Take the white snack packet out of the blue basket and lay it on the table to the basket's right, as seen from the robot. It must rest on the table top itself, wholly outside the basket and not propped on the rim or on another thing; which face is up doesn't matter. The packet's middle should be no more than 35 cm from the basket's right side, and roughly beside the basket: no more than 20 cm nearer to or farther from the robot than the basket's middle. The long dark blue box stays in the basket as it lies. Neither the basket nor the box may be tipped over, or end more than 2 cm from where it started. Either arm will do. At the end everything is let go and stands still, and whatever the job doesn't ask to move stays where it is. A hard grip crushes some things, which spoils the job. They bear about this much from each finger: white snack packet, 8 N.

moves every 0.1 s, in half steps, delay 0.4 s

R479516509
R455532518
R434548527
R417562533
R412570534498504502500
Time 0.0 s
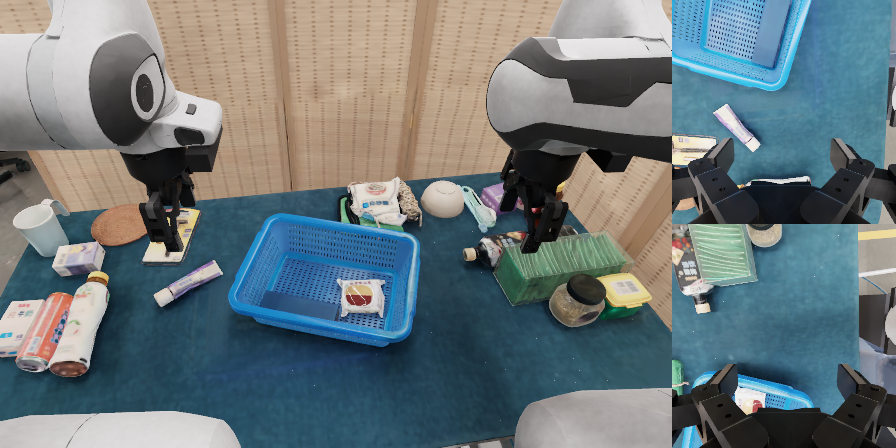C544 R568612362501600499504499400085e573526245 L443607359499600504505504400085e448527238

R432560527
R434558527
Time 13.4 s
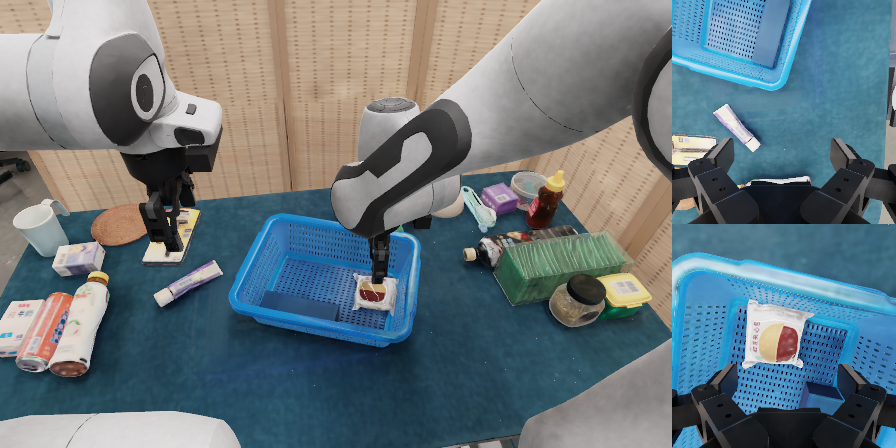C544 R519659382500600498496498400085e562522303 L443607359499600504505504400085e448527238

R501536520508510499500
R501532518508510499500
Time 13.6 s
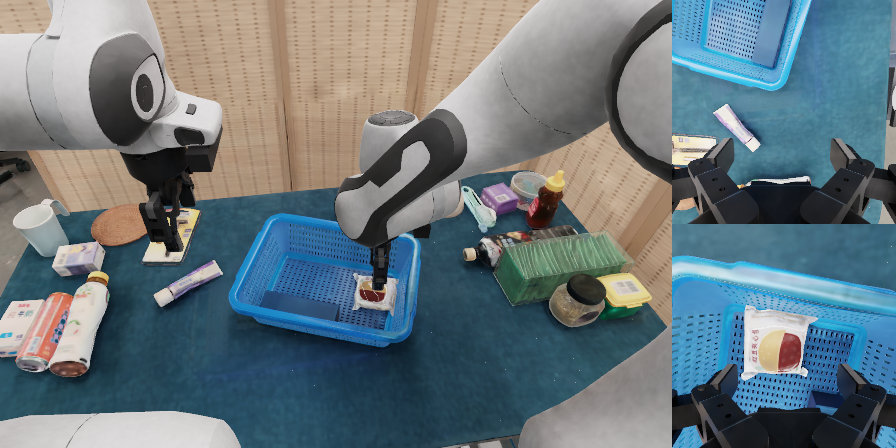C544 R520663382500600497494497400085e562523306 L443607359499600504505504400085e448527238

R500528516508508499500
R498524516508508499500
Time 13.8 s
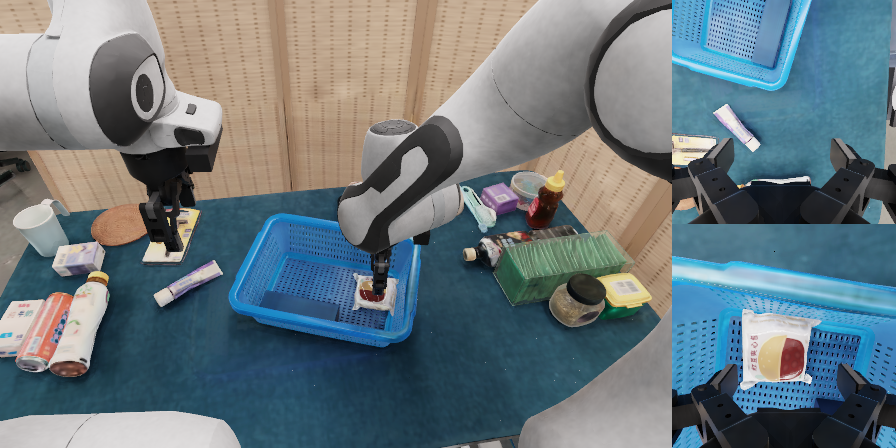C544 R520666383500600497491497400085e561524310 L443607359499600504505504400085e448527238

R498524514506506501500
R496522514506506501500
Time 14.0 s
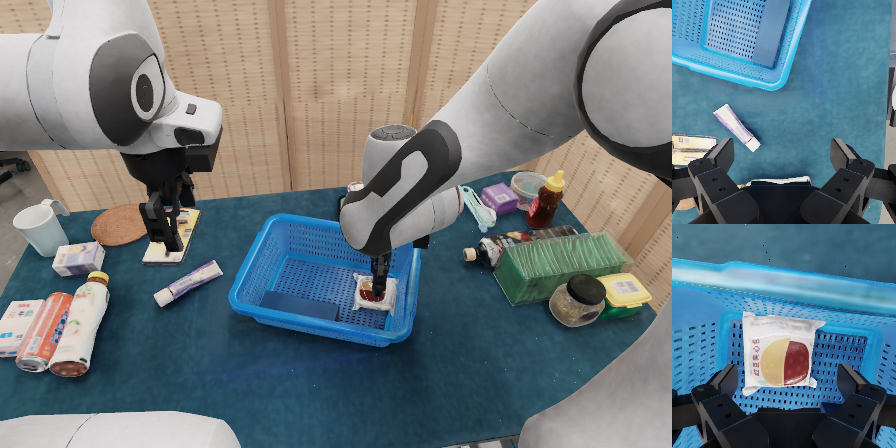C544 R521669383500600497489497401085e561525312 L443607359499600504505504400085e448527238

R496520514508506501500
R496516514508504499500
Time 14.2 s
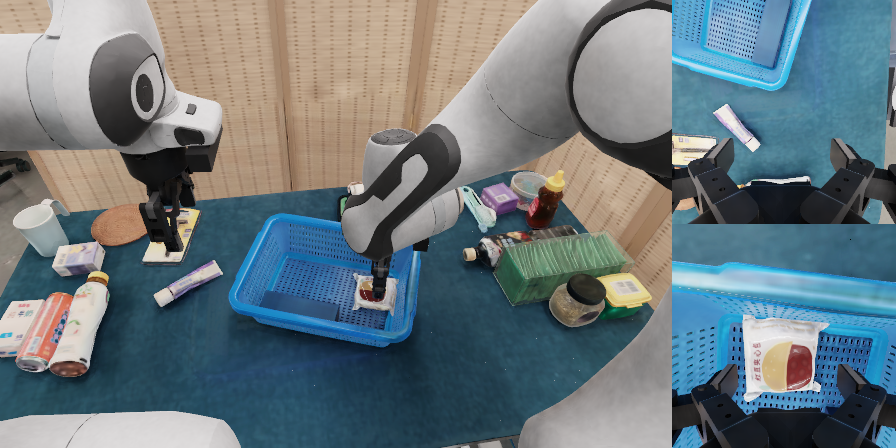C544 R521670384500600497488497401085e561526313 L443607359499600504505504400085e448527238

R494510511508504499500
R495506509508502499500
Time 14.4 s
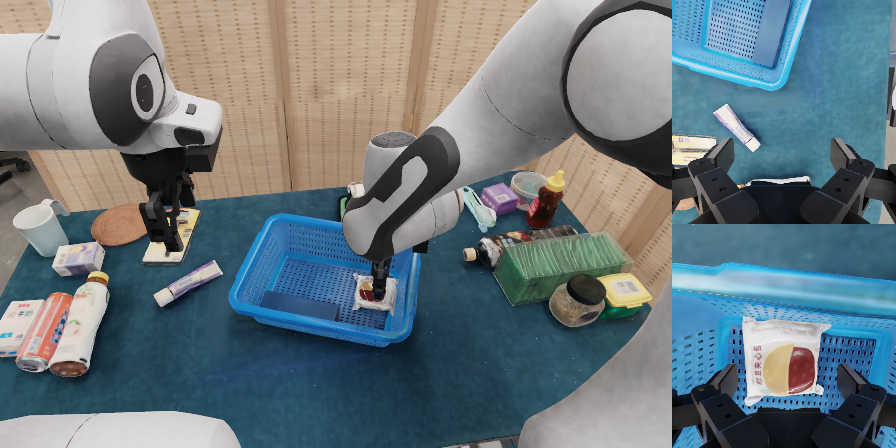C544 R521672384500600496487497401085e561527315 L443607359499600504505504400085e448527238

R493504509508502501500
R493502507508502501500
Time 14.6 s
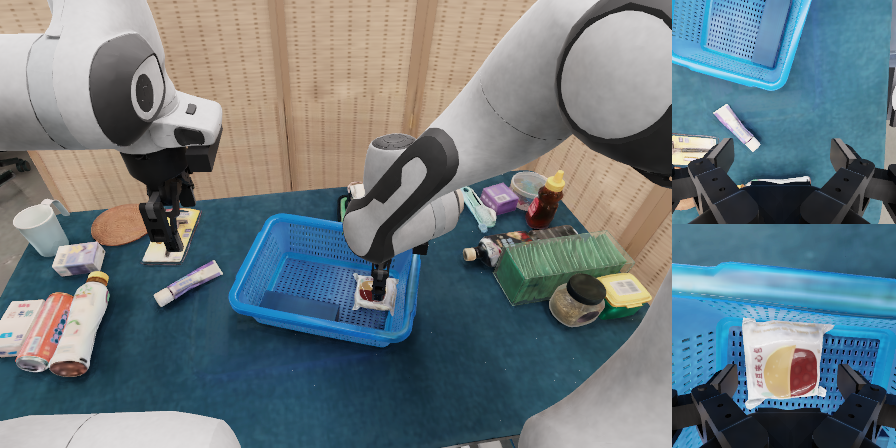C544 R522673385500600497486497401085e561527316 L443607359499600504505504400085e448527238

R493502507508502501500
R495504503
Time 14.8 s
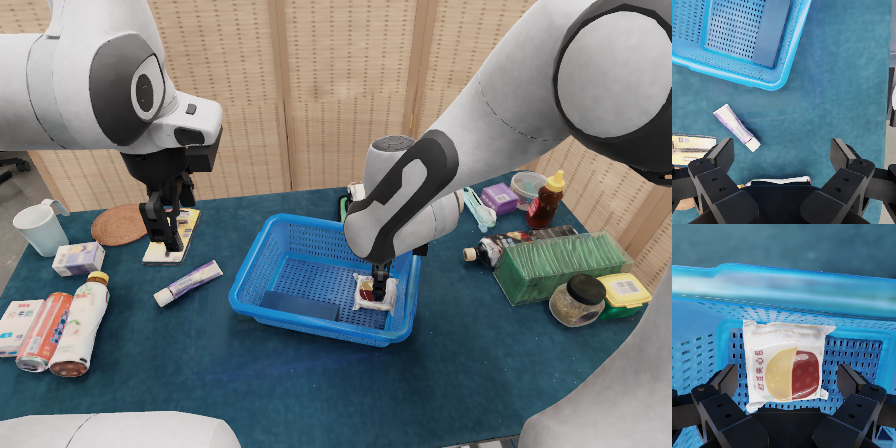C544 R522673385500600497486497401085e561527316 L443607359499600504505504400085e448527238

hold
R501502496
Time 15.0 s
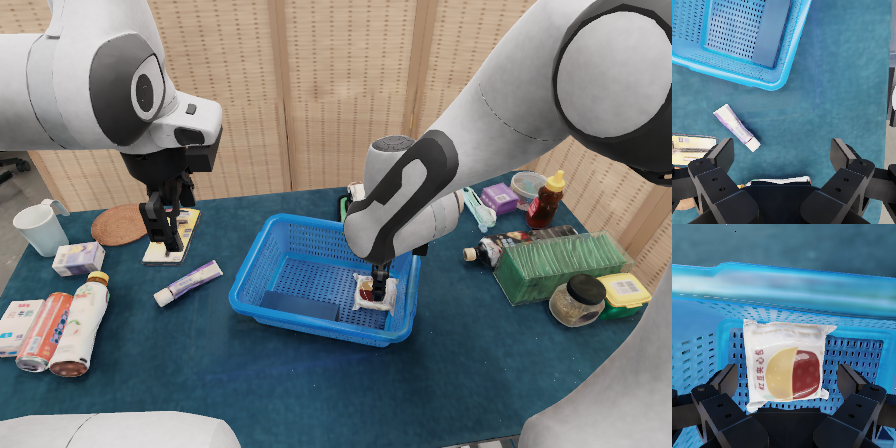C544 R521673386500600498485498401085e561527316 L443607359499600504505504400085e448527238

R503500496
R505498497
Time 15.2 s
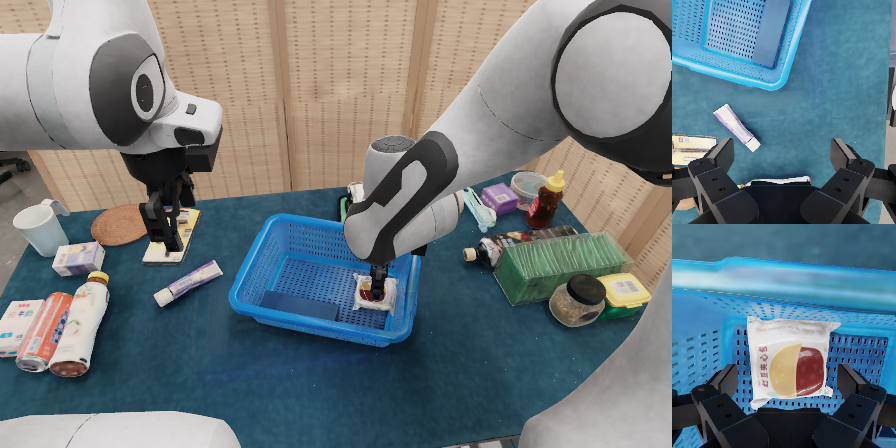C544 R521673386500600499485499401085e561528316 L443607359499600504505504400085e448527238

R502498498
hold
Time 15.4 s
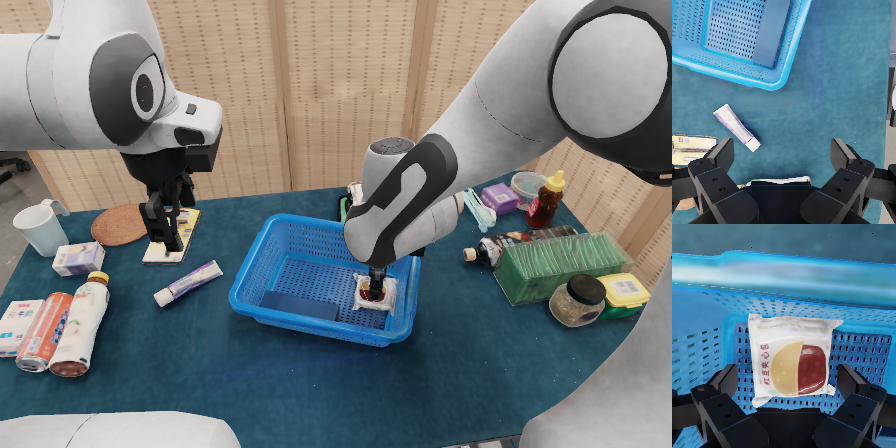C544 R520674386500600500485500401085e560528317 L443607359499600504505504400085e448527238

hold
hold
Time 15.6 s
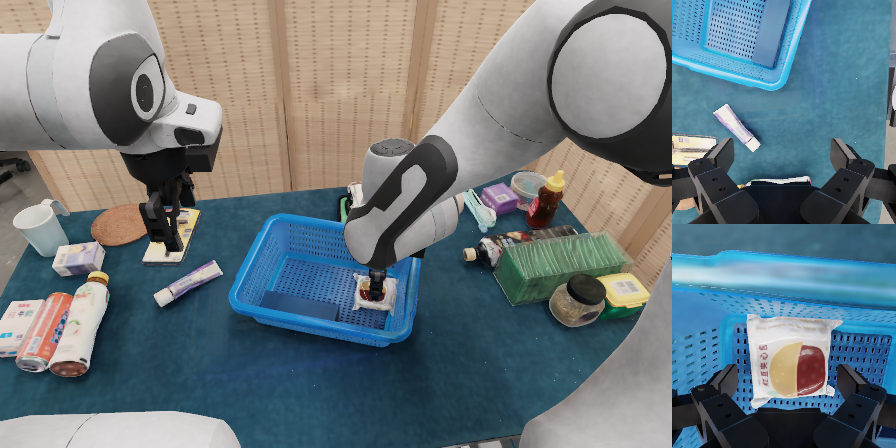C544 R521674386500600500485500401085e560528316 L443607359499600504505504400085e448527238

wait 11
R502508500
R502516500
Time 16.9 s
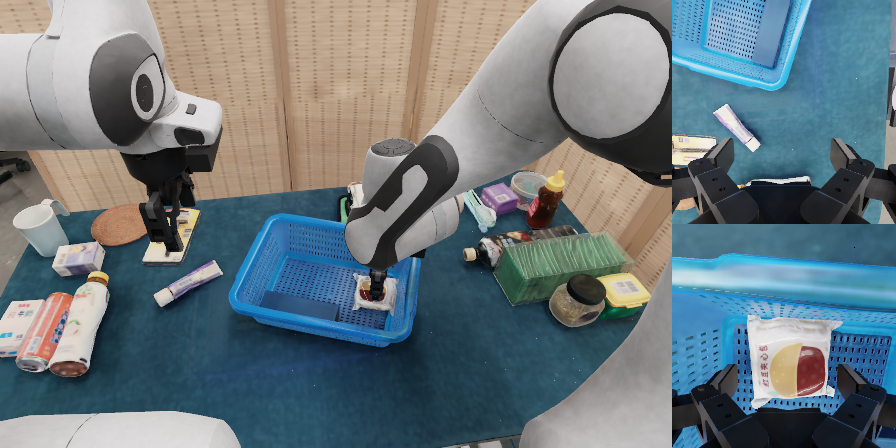C544 R521674386500600500485500401085e560528316 L443607359499600504505504400085e448527238

R502526500
R502534502
R499540504
R497542506
R495540505
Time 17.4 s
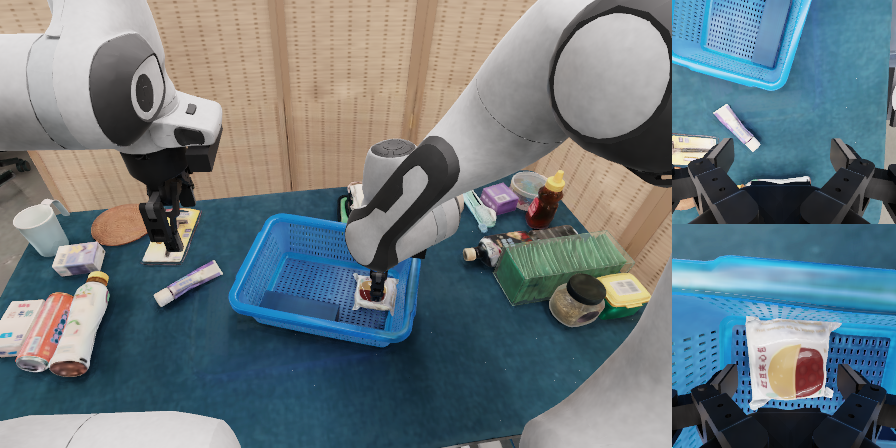C544 R521674385500600500485500401085e560528316 L443607359499600504505504400085e448527238

R495538507
R495536509
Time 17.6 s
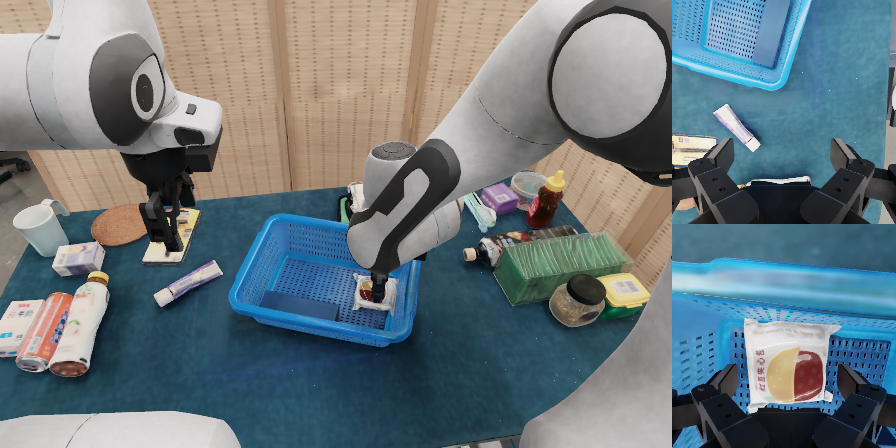C544 R522675385500600501486501401085e560528317 L443607359499600504505504400085e448527238

R495534509
R494532511
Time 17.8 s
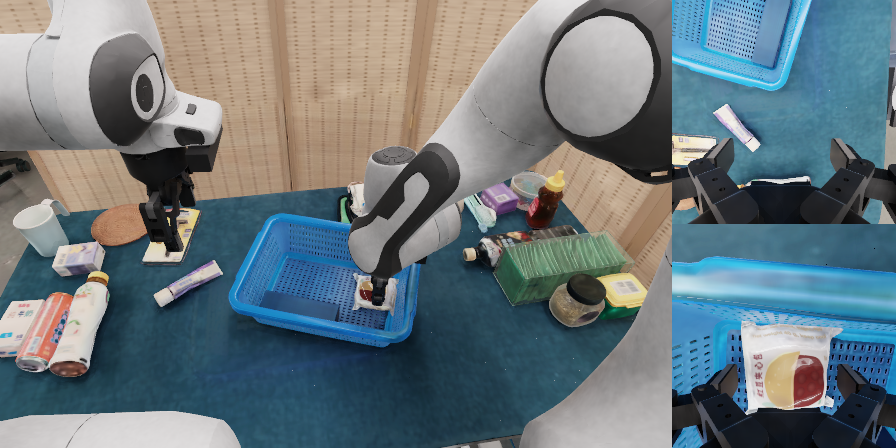C544 R522678385500600500486500401085e560529319 L443607359499600504505504400085e448527238

R494526511
R494522513
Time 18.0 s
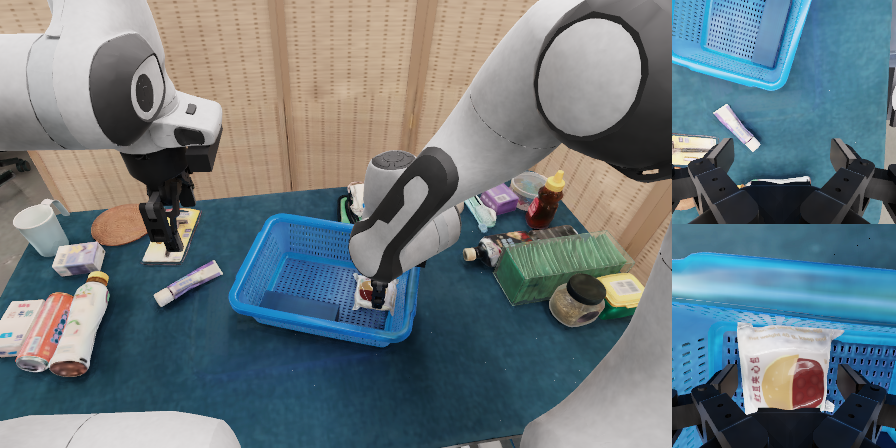C544 R522680384500600500486500401085e560530320 L443607359499600504505504400085e448527238

R494516513
R494516513
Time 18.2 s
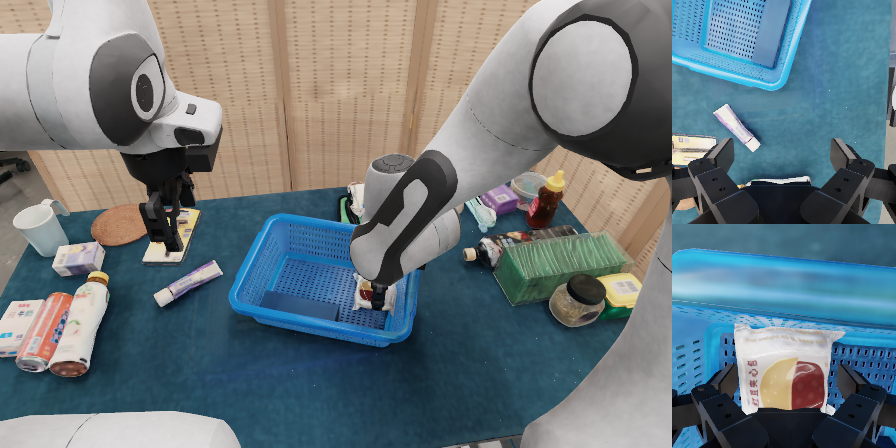C544 R522681384500600500486500401085e559530321 L443607359499600504505504400085e448527238

R494516513
R494516513
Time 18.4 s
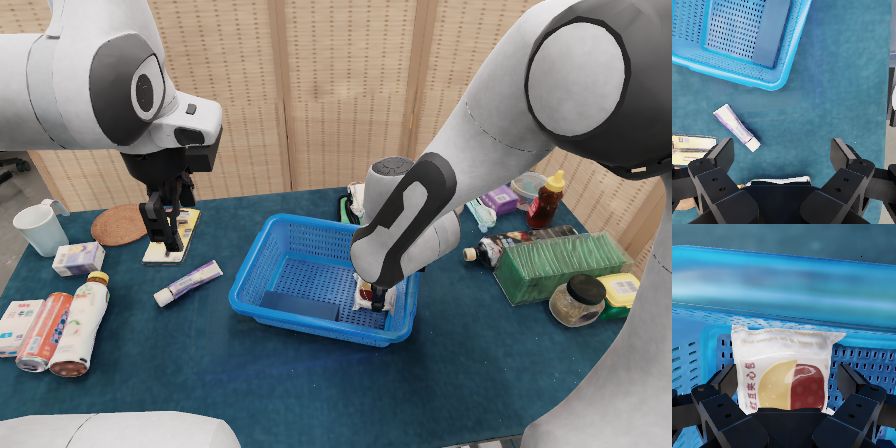C544 R522681384500600500486500401085e559531321 L443607359499600504505504400085e448527238

R494514511
R497512510
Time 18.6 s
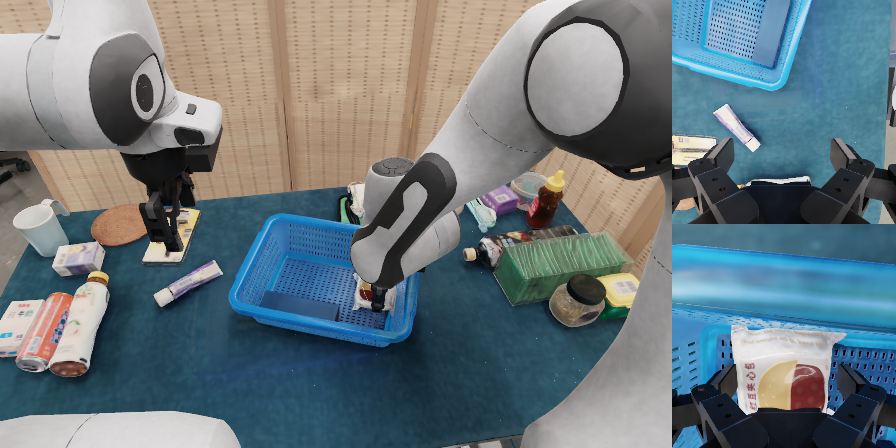C544 R522681384500600500485500401085e559531322 L443607359499600504505504400085e448527238

R497506506
R499502504
hold
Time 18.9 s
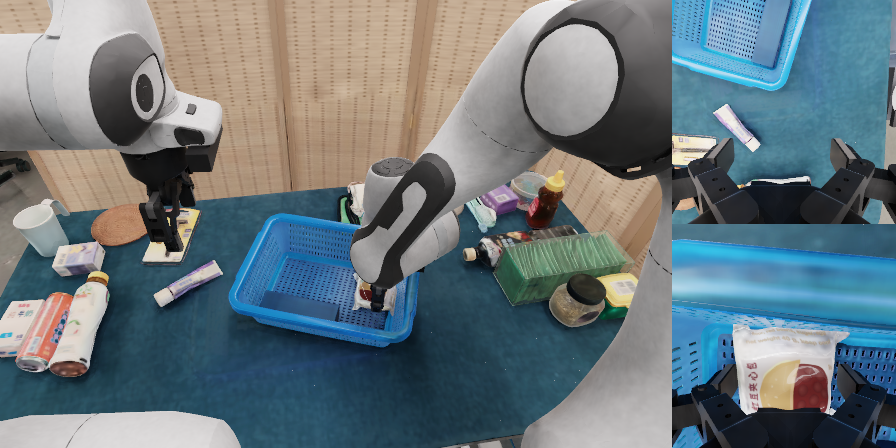C544 R521682385500600500485500401085e559532323 L443607359499600504505504400085e448527238

R500494500
R500494498
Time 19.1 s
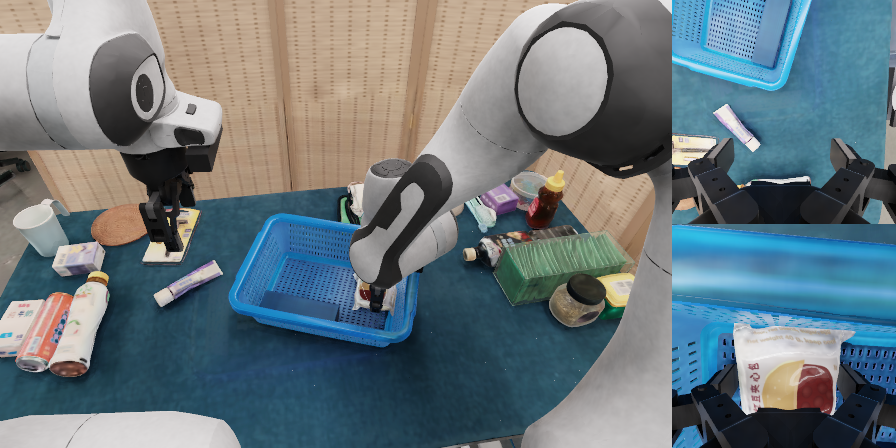C544 R521684386500600500485500401085e559532324 L443607359499600504505504400085e448527238

R500496498
R502496498
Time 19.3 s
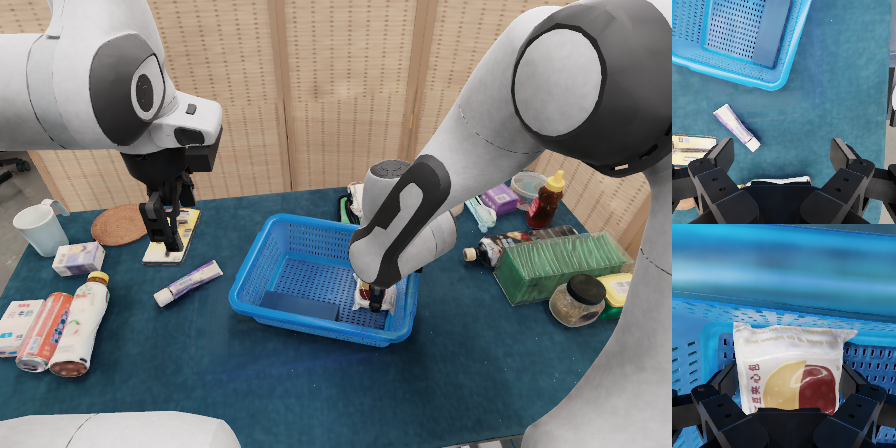C544 R521684386500600500485500401085e559533324 L443607359499600504505504400085e448527238

R502496498
R502496498
R502496498
R502496498
R502496498
R502496498
R503496496
R503498496
R503500496
R503500494
R503500496
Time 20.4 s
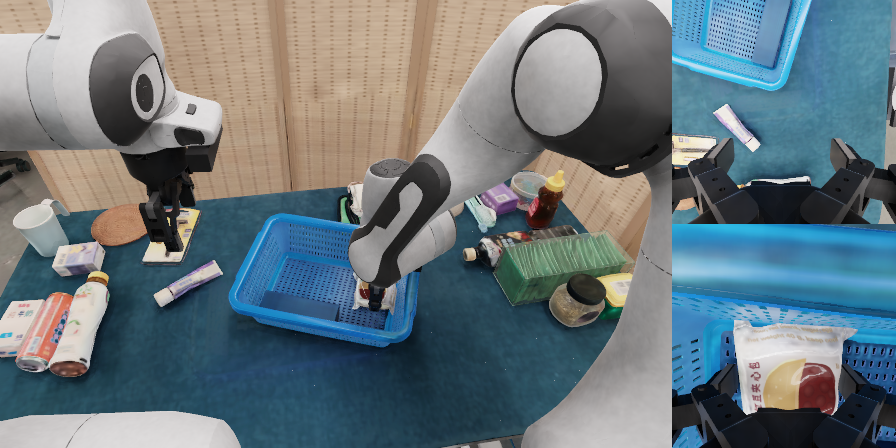C544 R521683386499600500485500401085e559532324 L443607359499600504505504400085e448527238

hold
hold
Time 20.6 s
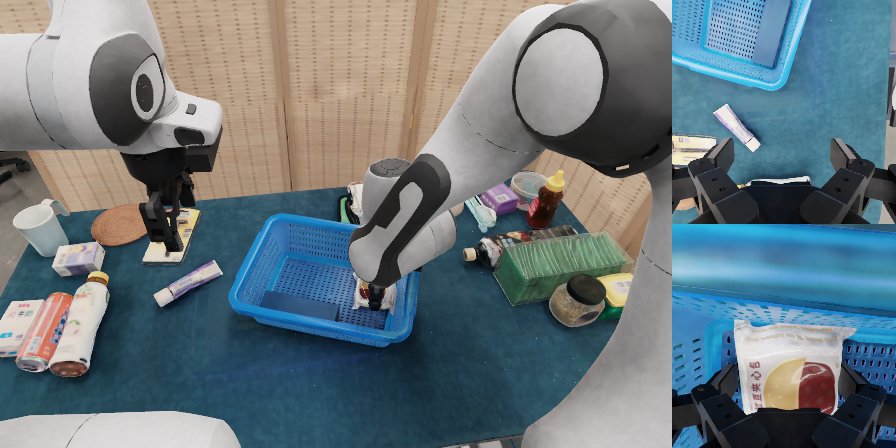C544 R521683386500600500485500401085e559532324 L443607359499600504505504400085e448527238

hold
hold
R500500500498498500489
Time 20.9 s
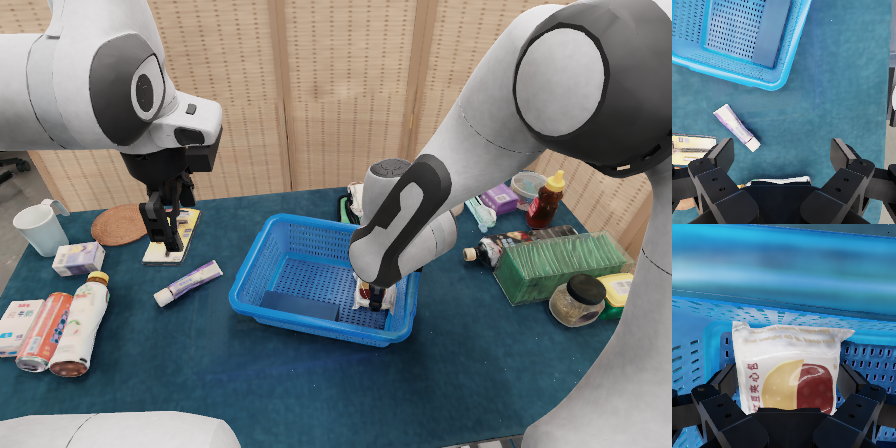C544 R521683386500600500485500401085e559532324 L443607359499600504505504400085e448527238

R500498500498498500489
R500498500498498500492
R500500498
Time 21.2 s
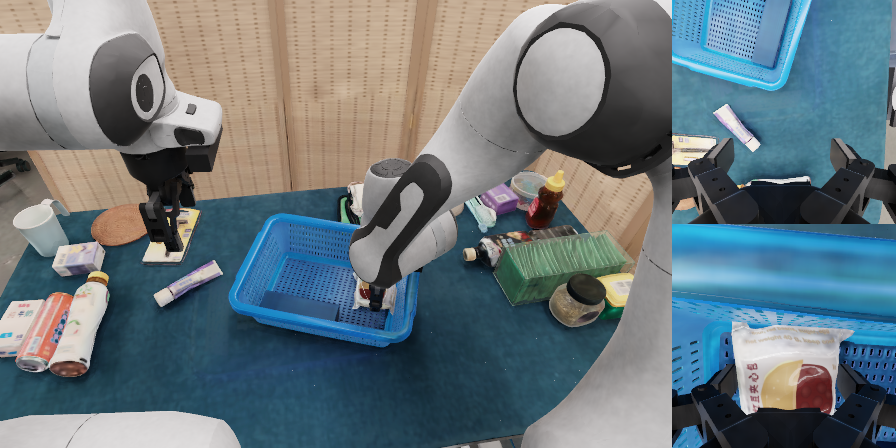C544 R521683386500600500485500401085e559532324 L443607359499600504505504400085e448527238

hold
hold
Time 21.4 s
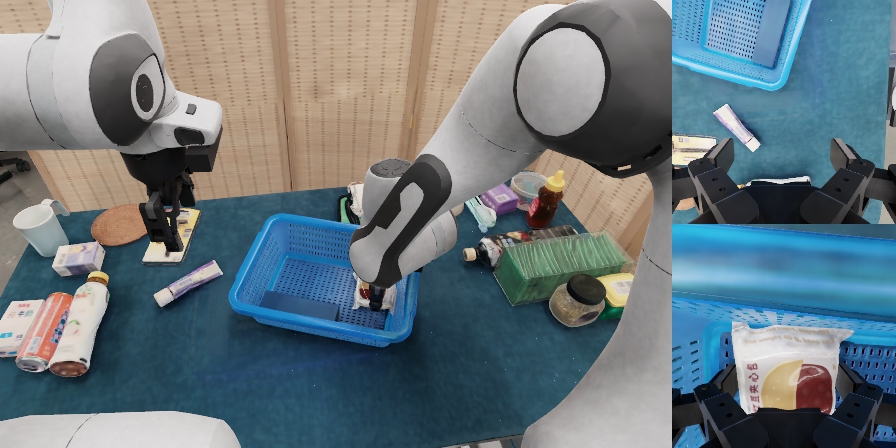C544 R521683386500600501485501401074e559532324 L443607359499600504505504400085e448527238

hold
hold
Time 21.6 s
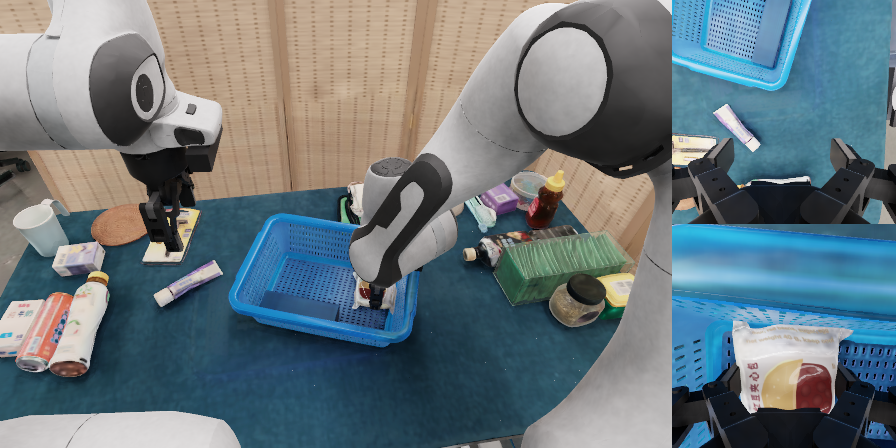C544 R521683386500600501485501401074e559532323 L443607359499600504505504400085e448527238

hold
hold
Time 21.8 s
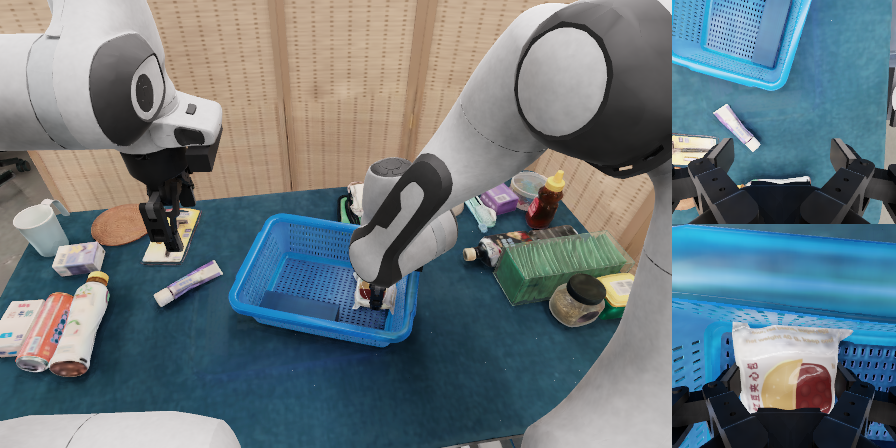C544 R521683386500600500485500401074e559532323 L443607359499600504505504400085e448527238

hold
hold
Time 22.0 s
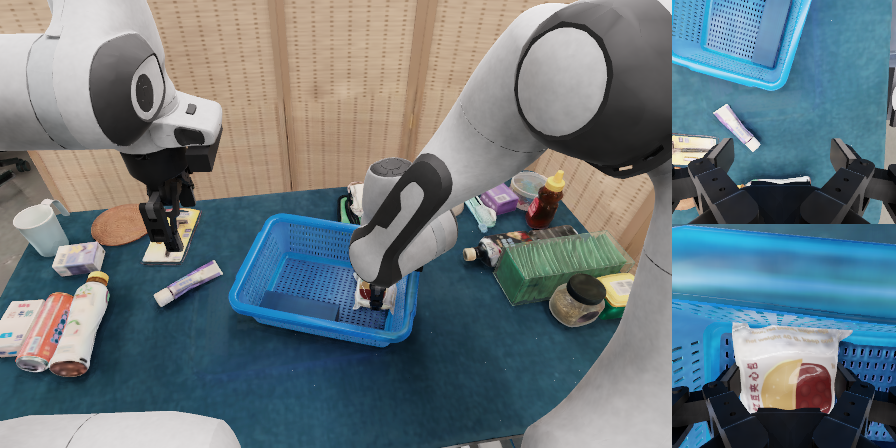C544 R521683386500600500485500401074e559532323 L443607359499600504505504400085e448527238

hold
hold
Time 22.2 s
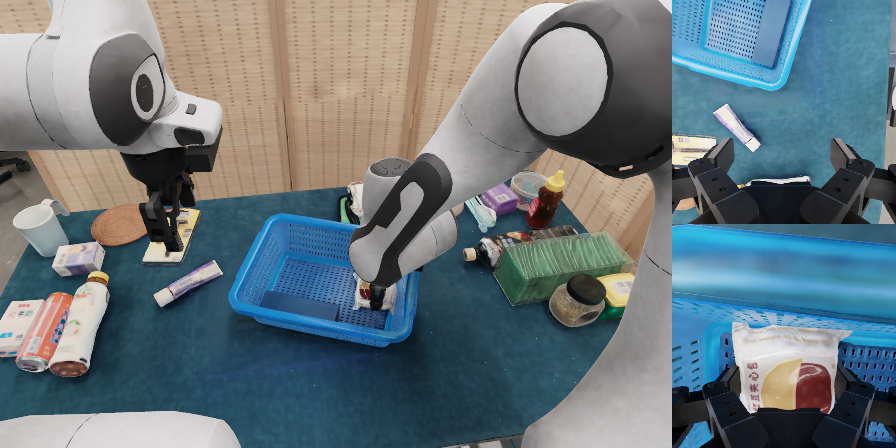C544 R521683385500600500486500401074e559532323 L443607359499600504505504400085e448527238

hold
hold
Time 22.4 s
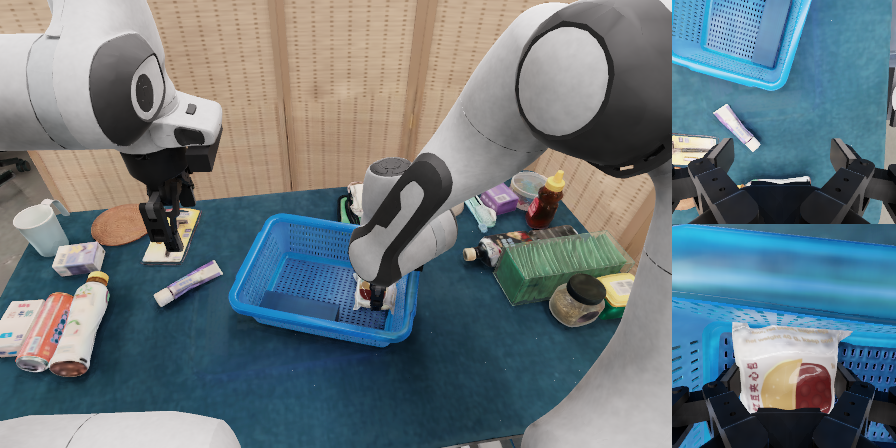C544 R521683385500600500486500401074e559532324 L443607359499600504505504400085e448527238

hold
hold
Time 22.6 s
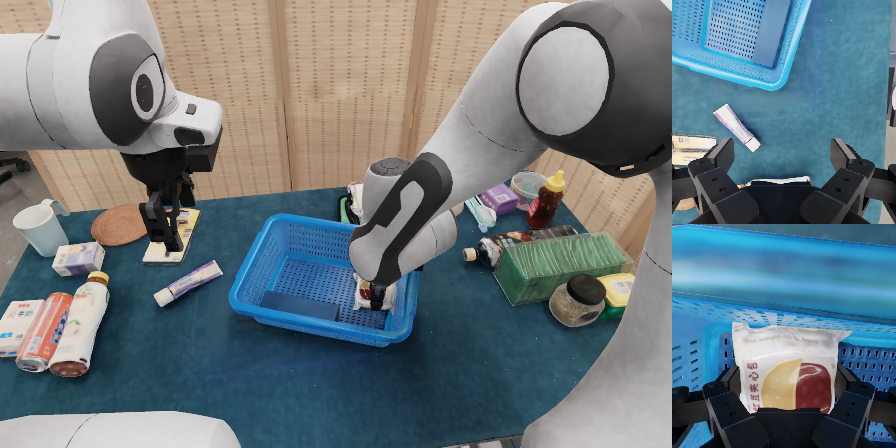C544 R521683385500600499486499401074e559532324 L443607359499600504505504400085e448527238

hold
hold
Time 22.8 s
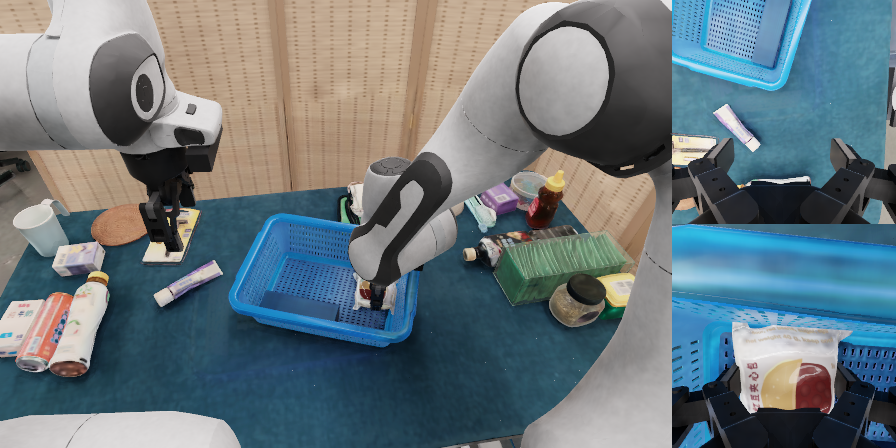C544 R521683386500600499486499401074e559532324 L443607359499600504505504400085e448527238

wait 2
R496498499
R494494501
R490486501
R488480502
R492470501
R496462501
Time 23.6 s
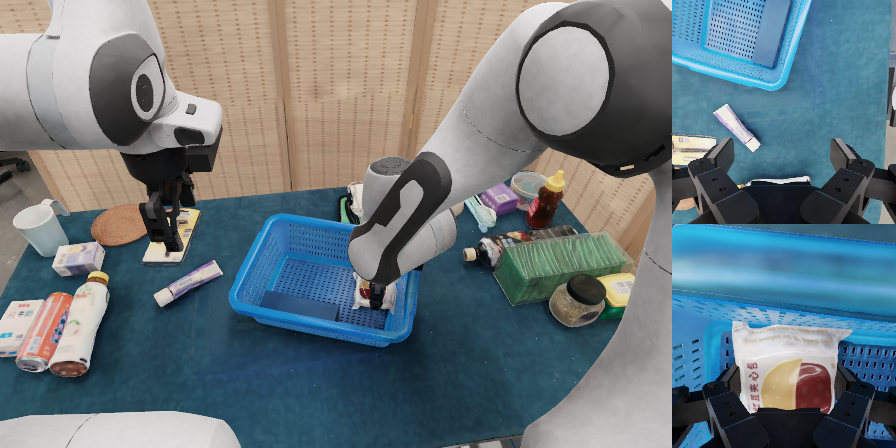C544 R521683386500600499486499401074e559532323 L443607359499600504505504400085e448527238

R500466500
R504474499
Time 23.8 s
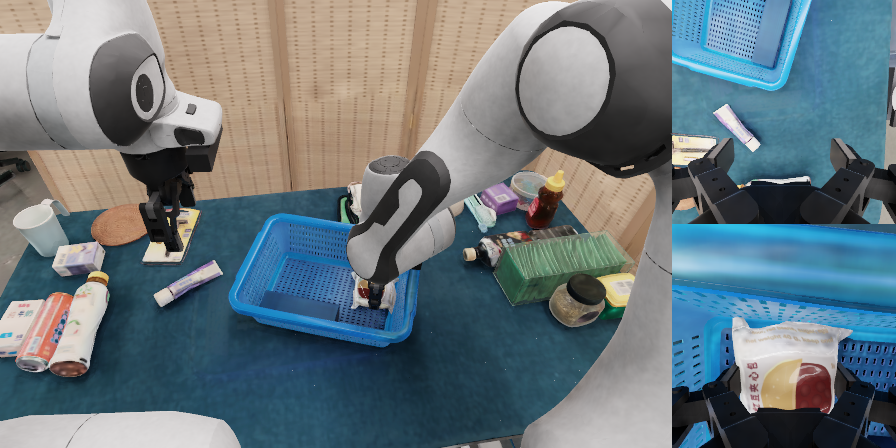C544 R520682386499600499486499401074e559532323 L443607359499600504505504400085e448527238

R507484497
R507490495
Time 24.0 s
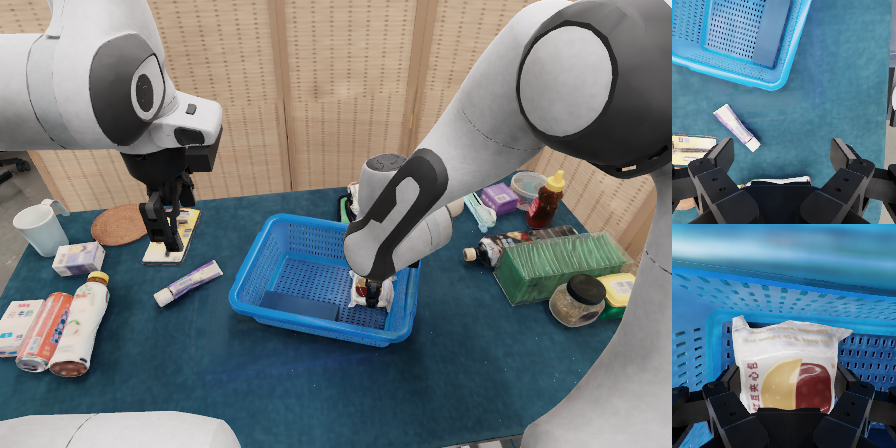C544 R519681386499600499486499401074e559531322 L443607359499600504505504400085e448527238

R505494493
R505496493
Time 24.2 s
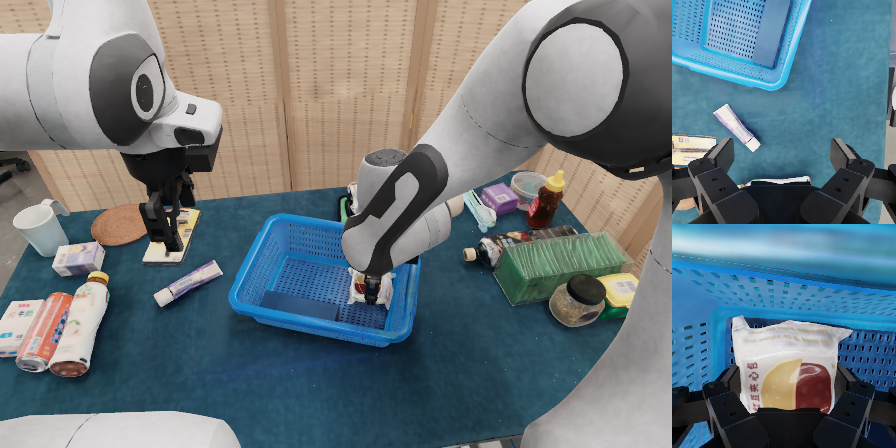C544 R518679387499600499486499401074e559531321 L443607359499600504505504400085e448527238

R503498492
R503498496
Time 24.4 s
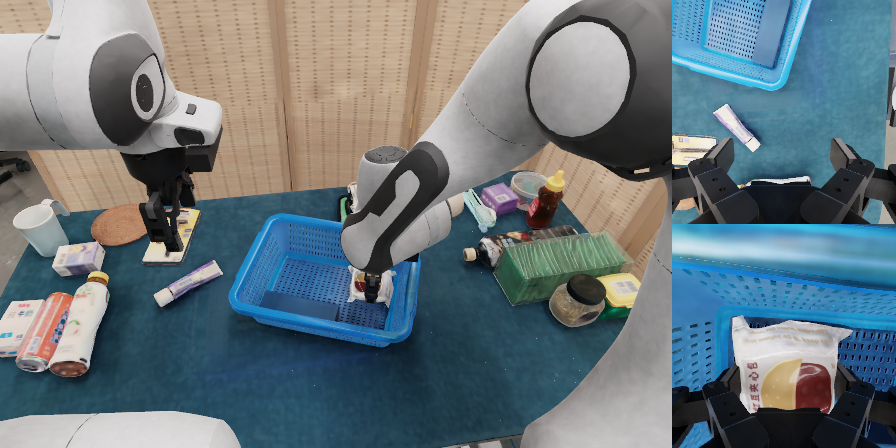C544 R519678387500600499486499401074e559530321 L443607359499600504505504400085e448527238

hold
hold
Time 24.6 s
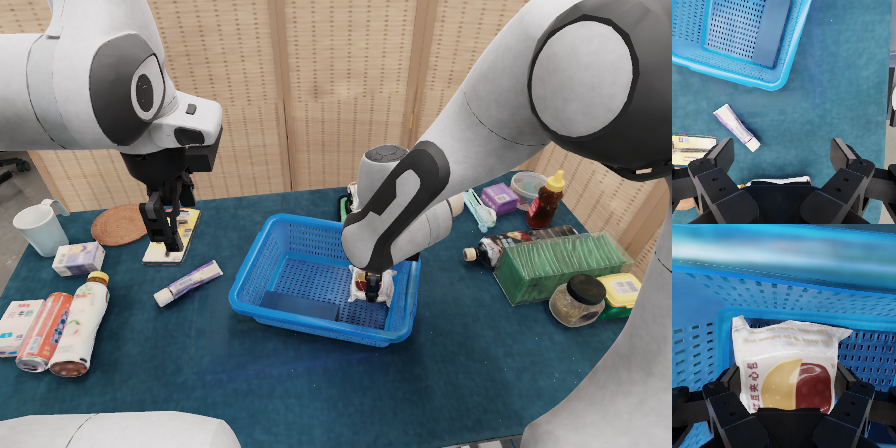C544 R519678387500600499486499401074e559530320 L443607359499600504505504400085e448527238

hold
hold
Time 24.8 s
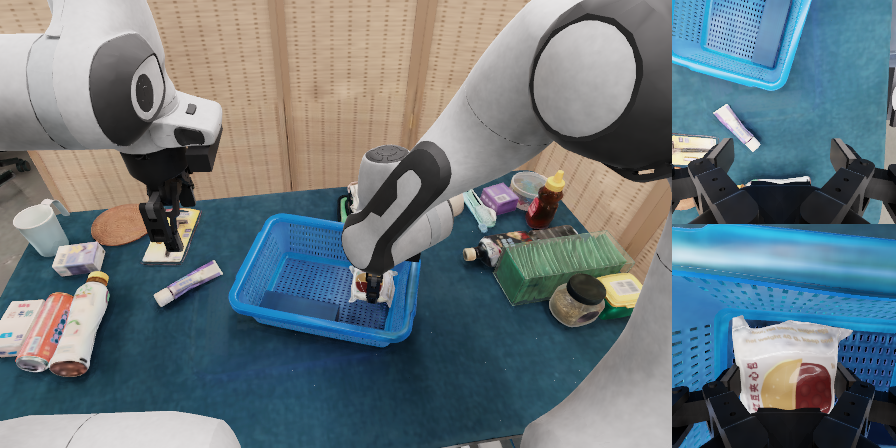C544 R519677386500600499486499401074e559530320 L443607359499600504505504400085e448527238

hold
R496482501
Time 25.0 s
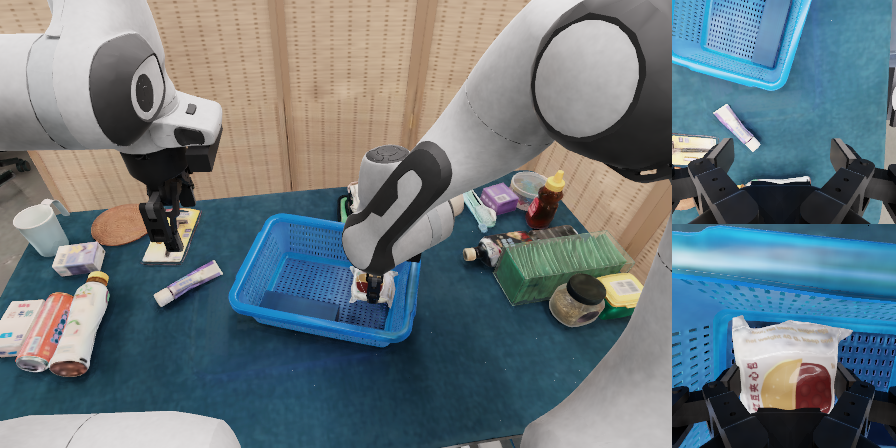C544 R519677386500600499486499401074e559530320 L443607359499600504505504400085e448527238

R496464501
R492428501
R492400501
R496376501
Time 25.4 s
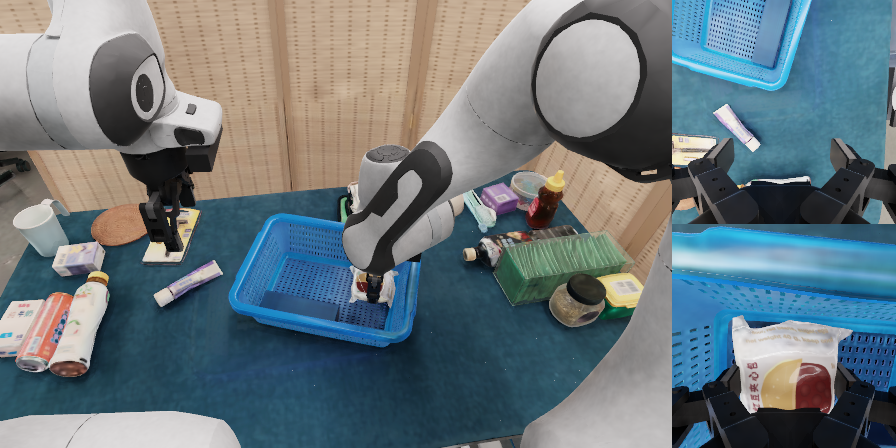C544 R519677386500600499486499401074e559529319 L443607359499600504505504400085e448527238

R498362500
R530372490502496498500
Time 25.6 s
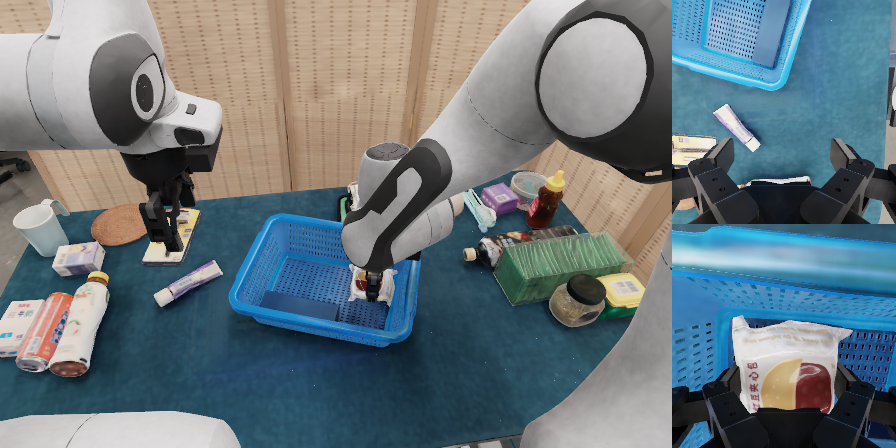C544 R518674386499600499485499401074e560528317 L443607359499600504505504400085e448527238

R558388478502494498500
R583430469502492498500
